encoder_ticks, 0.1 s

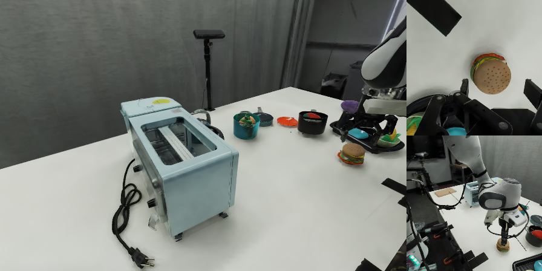R joints -3 18 -20 -139 16 157 14, 448 -209 83, 2 -1 -100, 77 64 1, 83. Camera 272 546 458, 71 -49 -50, -57 -82 -2
2010,2256,1826,468,2230,3831,2211,83

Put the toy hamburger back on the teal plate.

1974,2340,1873,504,2276,3881,2168,83
